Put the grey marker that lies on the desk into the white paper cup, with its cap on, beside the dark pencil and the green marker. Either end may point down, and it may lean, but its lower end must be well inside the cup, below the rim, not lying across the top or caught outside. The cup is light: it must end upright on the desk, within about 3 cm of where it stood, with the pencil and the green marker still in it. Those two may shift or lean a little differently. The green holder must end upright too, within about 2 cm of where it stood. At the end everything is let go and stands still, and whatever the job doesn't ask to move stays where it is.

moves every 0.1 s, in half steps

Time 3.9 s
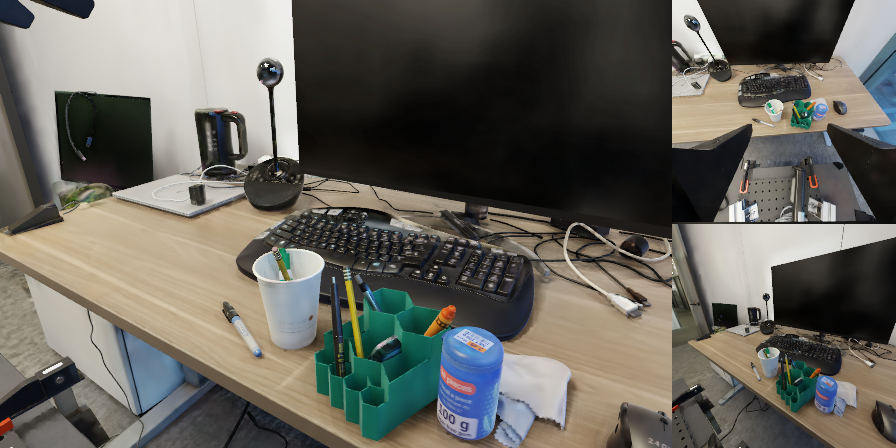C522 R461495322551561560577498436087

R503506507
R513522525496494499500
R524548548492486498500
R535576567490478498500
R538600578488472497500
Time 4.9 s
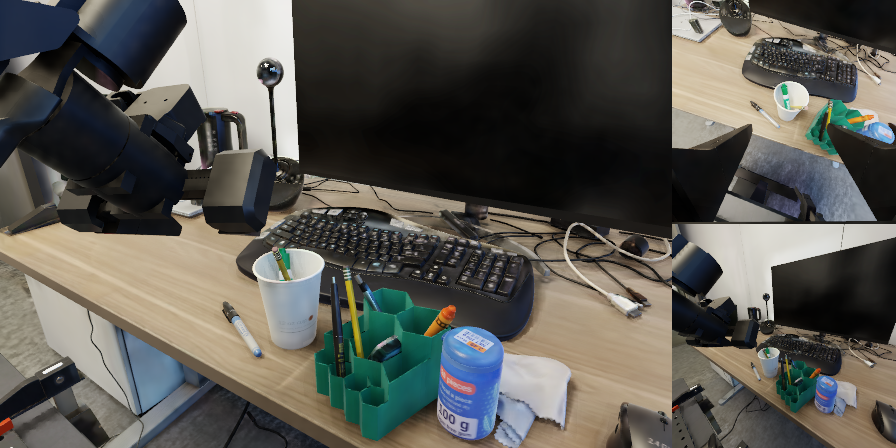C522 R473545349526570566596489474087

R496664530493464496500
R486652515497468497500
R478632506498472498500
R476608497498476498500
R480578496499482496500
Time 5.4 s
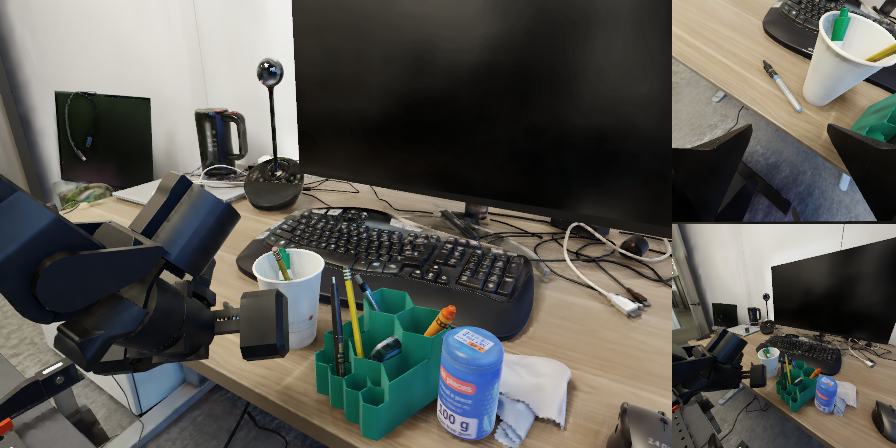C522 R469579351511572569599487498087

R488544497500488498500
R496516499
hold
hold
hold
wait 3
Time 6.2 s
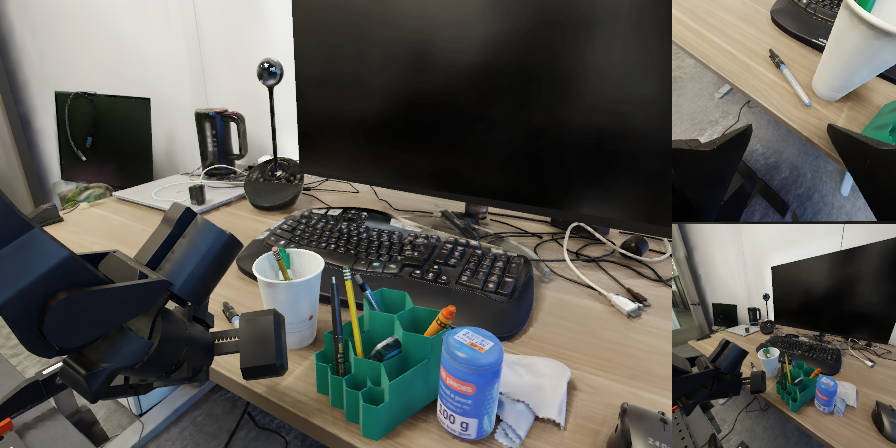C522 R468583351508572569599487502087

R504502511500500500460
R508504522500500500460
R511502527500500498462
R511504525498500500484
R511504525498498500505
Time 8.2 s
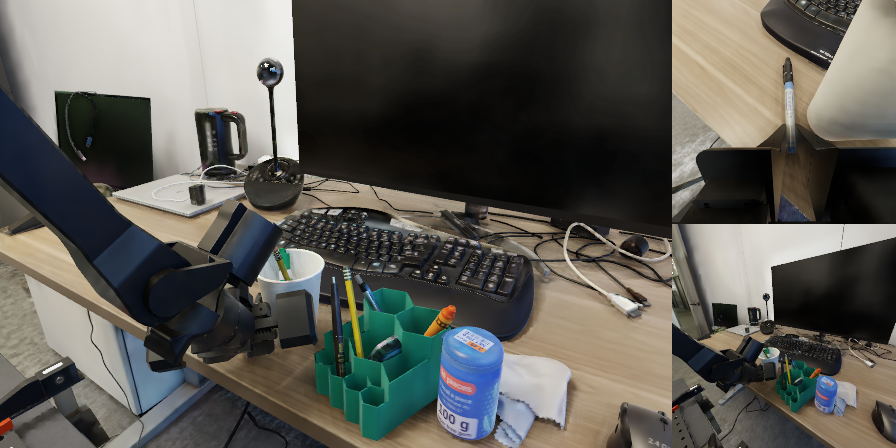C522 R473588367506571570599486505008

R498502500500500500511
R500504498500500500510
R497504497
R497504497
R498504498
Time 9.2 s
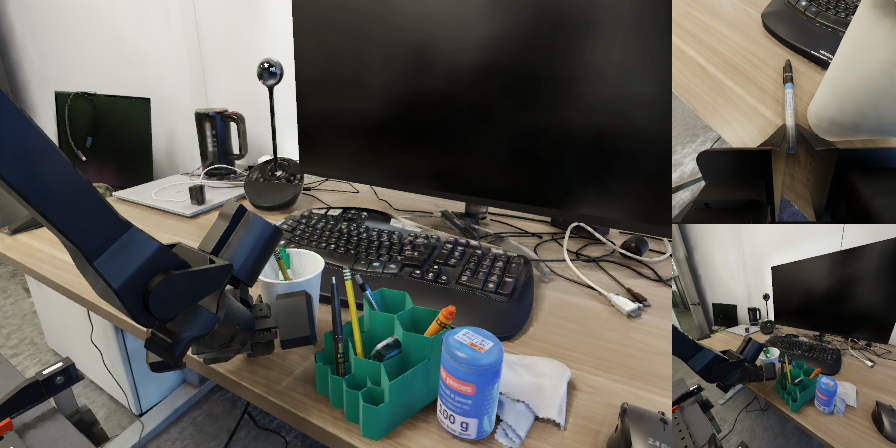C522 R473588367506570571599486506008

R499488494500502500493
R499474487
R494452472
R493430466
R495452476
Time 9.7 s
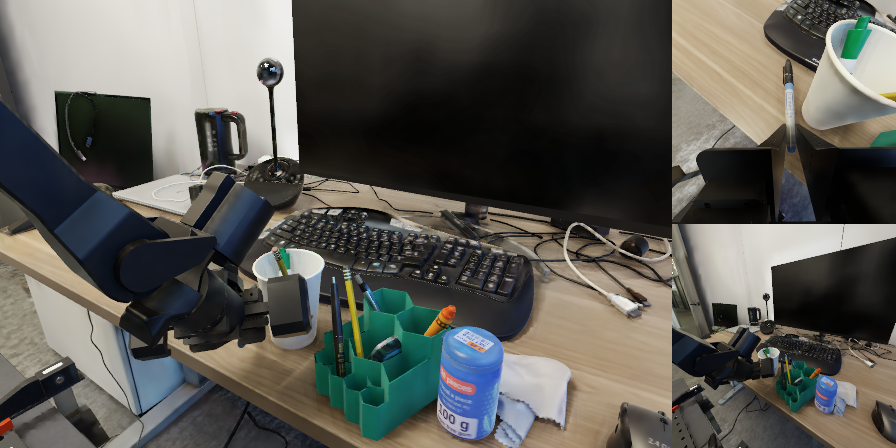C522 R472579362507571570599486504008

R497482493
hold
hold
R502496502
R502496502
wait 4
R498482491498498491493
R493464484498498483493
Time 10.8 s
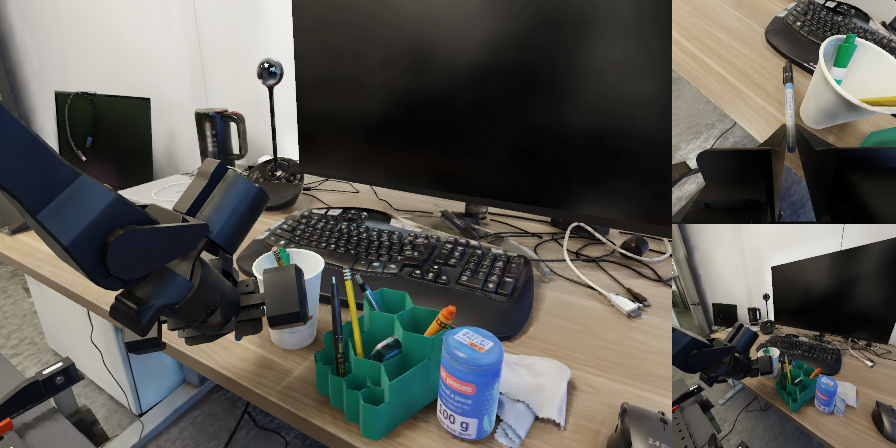C522 R472575361509571570598483505008

R493440486496498472493
R494428489495500464493
R498416498494498460493
R501418504492498459493
R504418511490498461493
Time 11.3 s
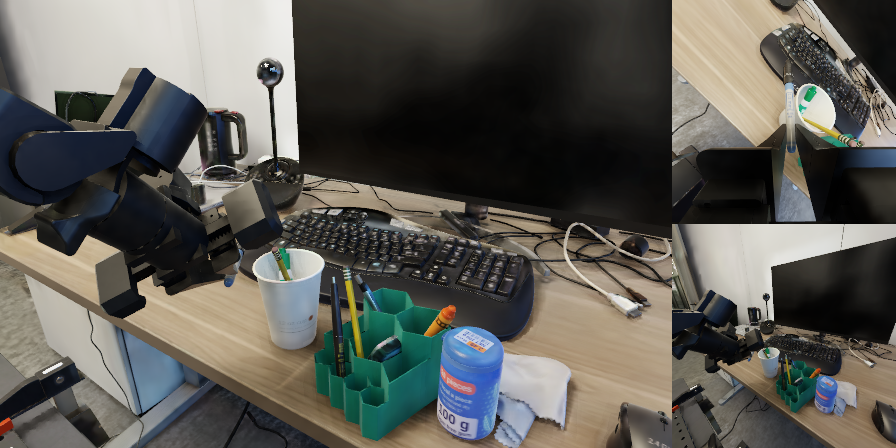C522 R471557360529569567588453510008

R505418515488500461493
R508420518486500462493
R510420521486500462493
R510426521486500462493
R508432520484500462493
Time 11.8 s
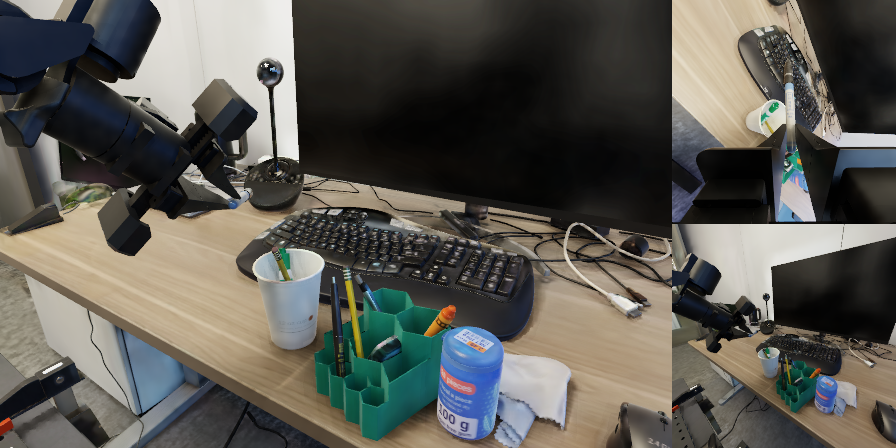C522 R474537366550563559568429519008

R506446518481502463493
R507454516481502465493
R505478507461476453493
R502494500441450442493
R500502498428438437493
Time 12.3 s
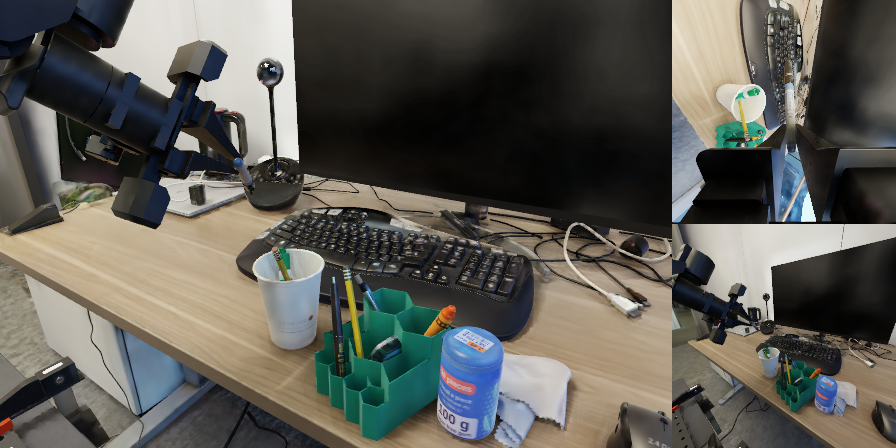C522 R475531368562558553526421556008

R498502500428440437493
R500500500430440438493
R500500500430438438493
R500502500430438438493
R498502500430438438493
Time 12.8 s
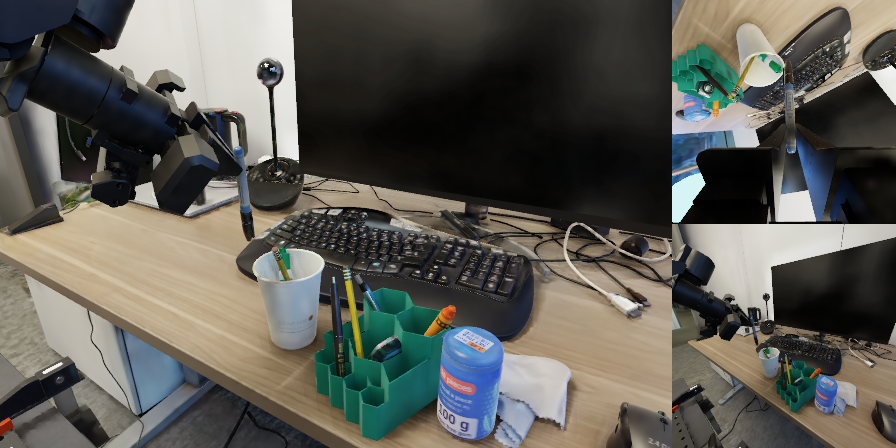C522 R475531368562558553453473584008

R498500500445452451493
R500498500462466465493
R500500500483484484493
R500500500493494494493
hold
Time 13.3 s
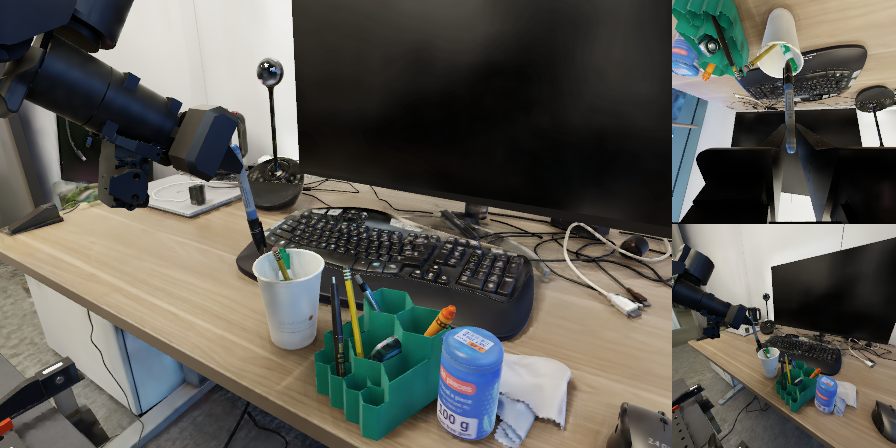C522 R475531368562557553433503574008

hold
hold
hold
R502512502500502502493
R501522506
R503528507
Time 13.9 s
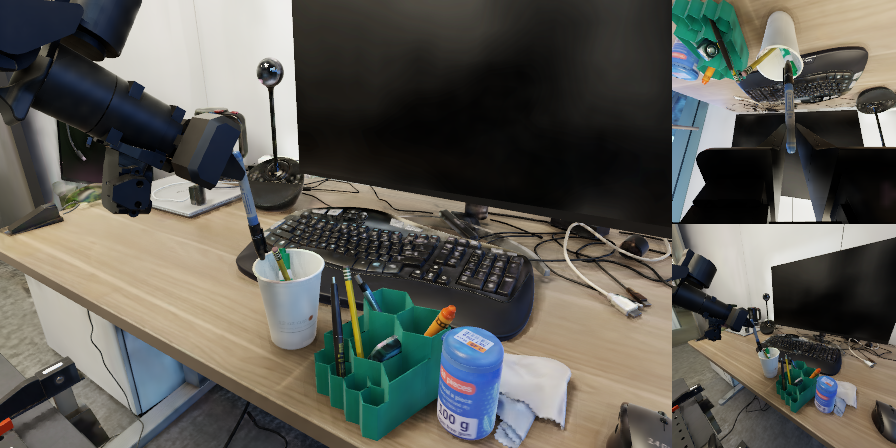C522 R475533368562558553434503575008

R505526505502500502493
R505528505
R503530503
R503528503
R502528502
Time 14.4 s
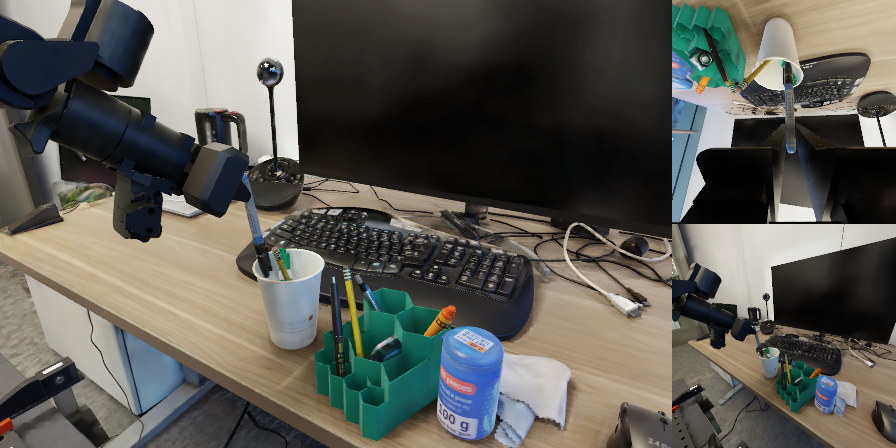C522 R476540369562558553434502575008

R503528503
R503528503
R503528503
R504526501
R502516500
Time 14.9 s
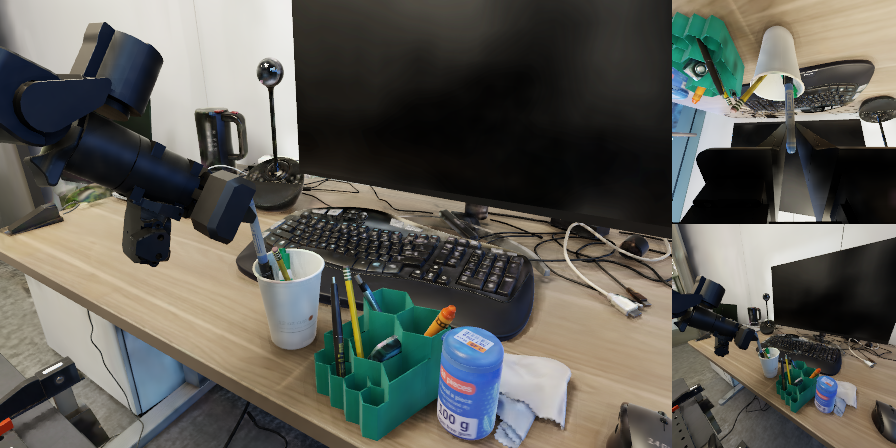C522 R477547370561558553434502575008

R502516500
R502520500
R502520502
R502518502
R502516500
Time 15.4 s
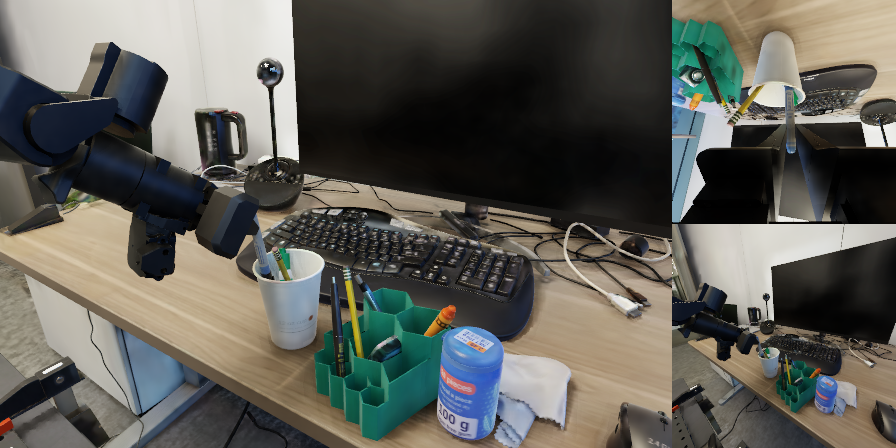C522 R477550370562558553434502575008

R502516500
R502514500
R502512500
R502512500
R502512500
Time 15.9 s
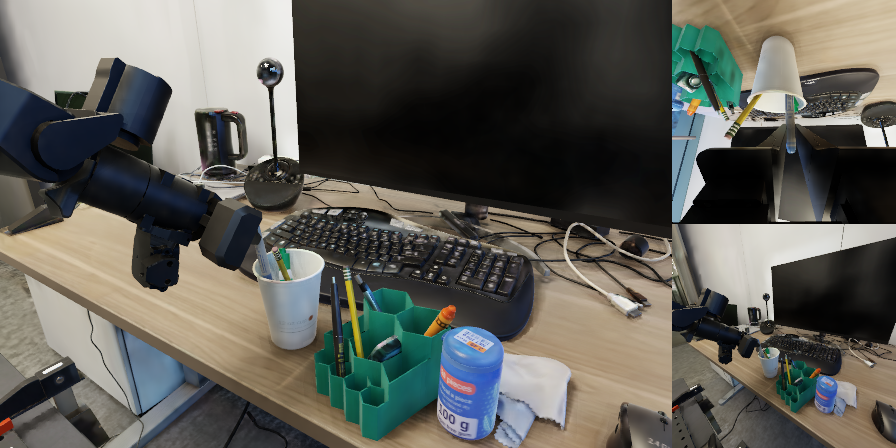C522 R478554370562558553434502575008

R502512500
R502510500
R500508500
R502508500
R502510500
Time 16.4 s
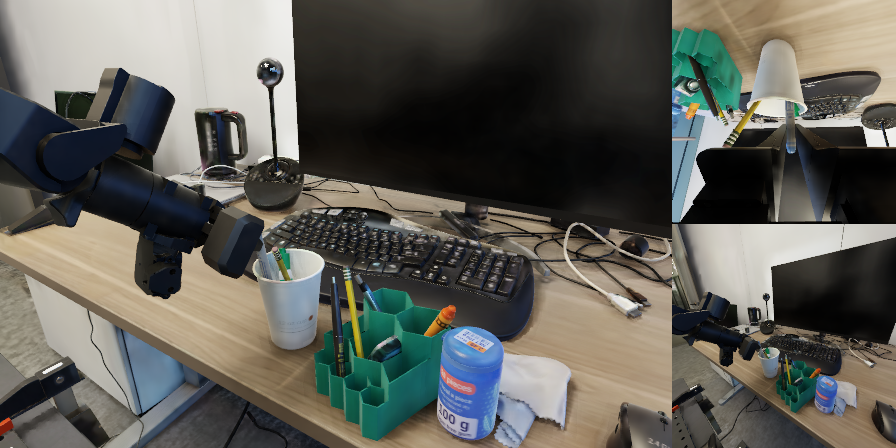C522 R478556370561558553434502575008

R502510500
R500510500
R502510500
R502510500
R500504502
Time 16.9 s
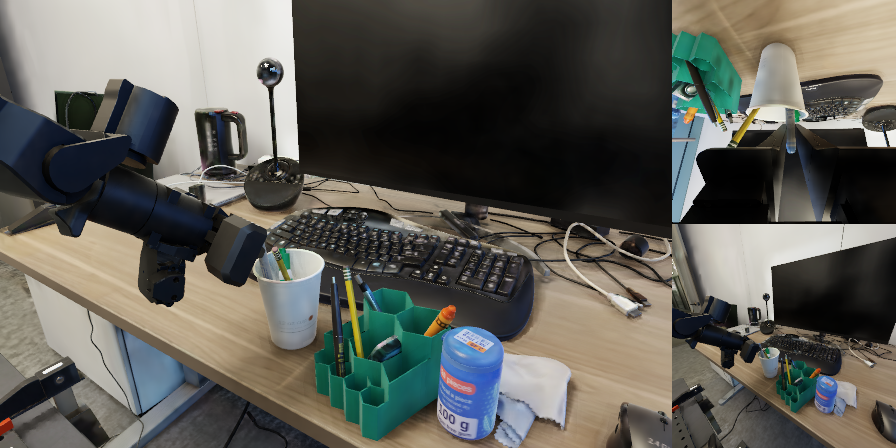C522 R478558371561558553434502575008

hold
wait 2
R500502498498500500527
R502500500500500500527
R500500500500500500524
hold
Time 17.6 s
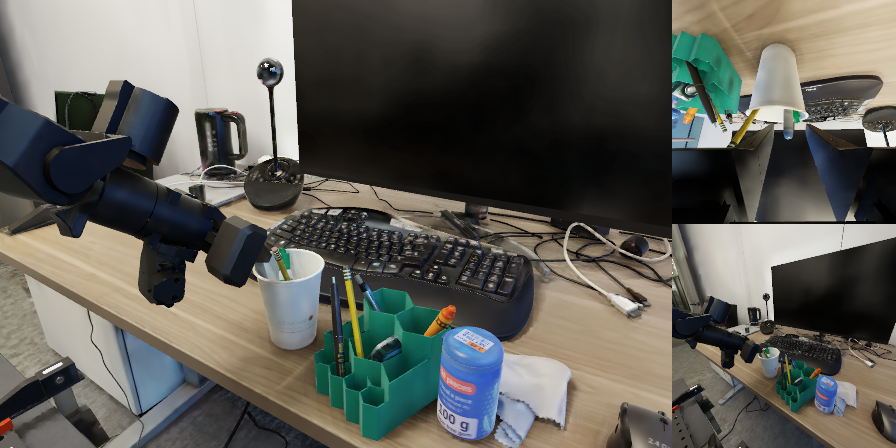C522 R478558371561559553434502575036

hold
hold
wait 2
R498484498
R495466495
R485432486
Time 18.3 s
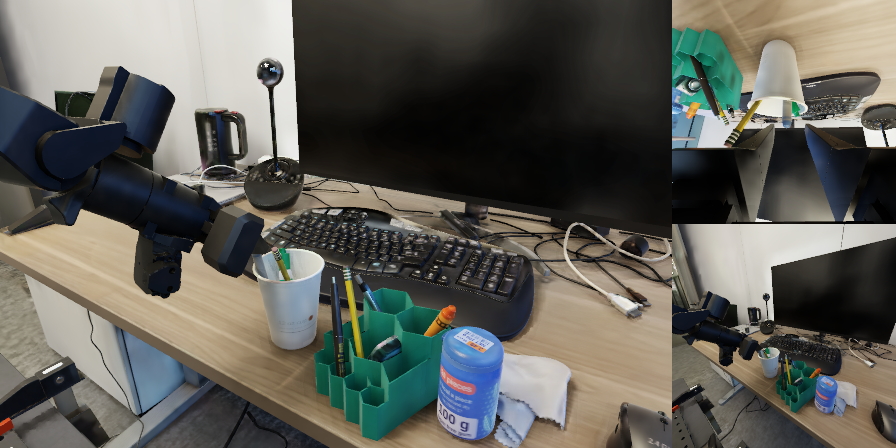C522 R477553370561559553434502575035

R476410480
R467402472
R460408467
R462428465
R468446470
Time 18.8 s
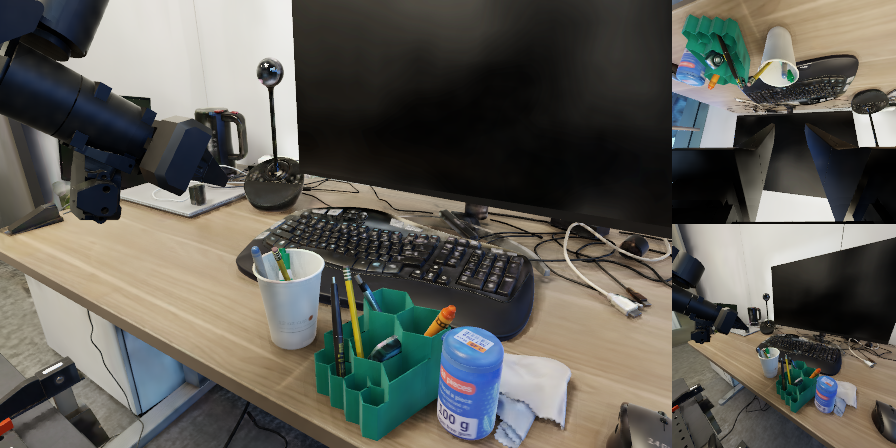C522 R469532364561558553433502575035

R483474482
R493492492
hold
hold
hold
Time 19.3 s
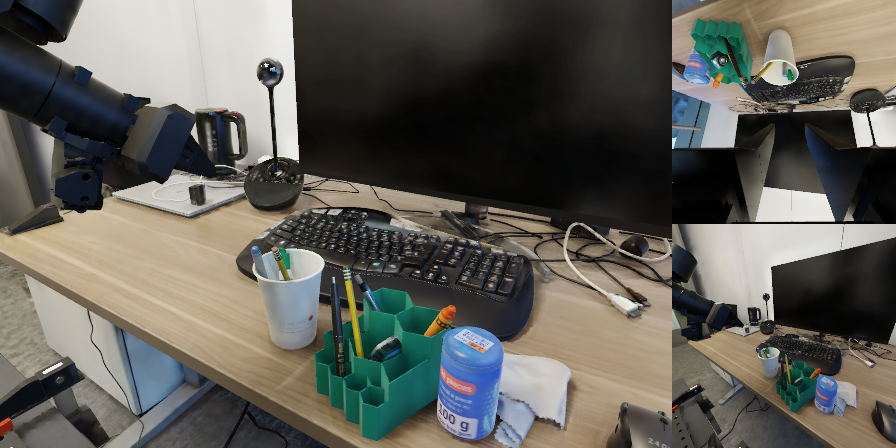C522 R468529362561558553433502575035

hold
hold
hold
hold
hold
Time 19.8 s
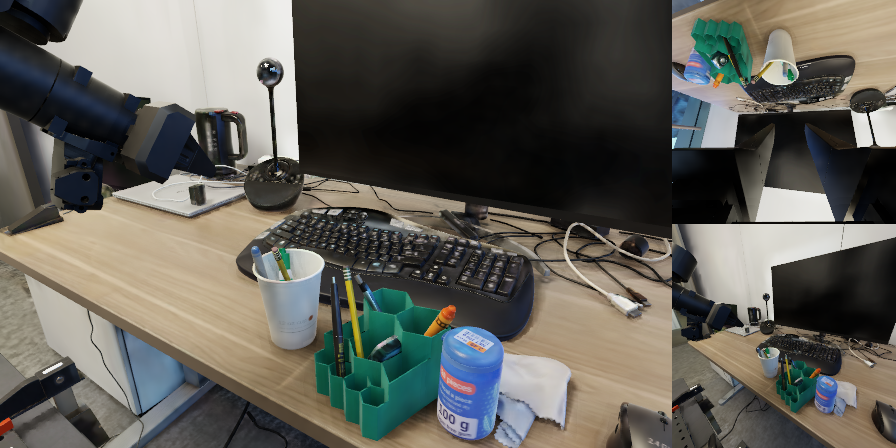C522 R468529362562558553434502575035

hold
hold
hold
hold
hold
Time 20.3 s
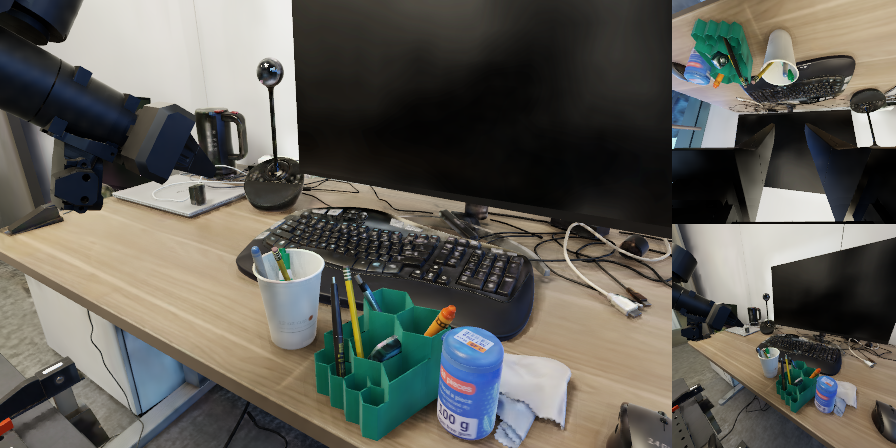C522 R468529362562558553434502575035

done
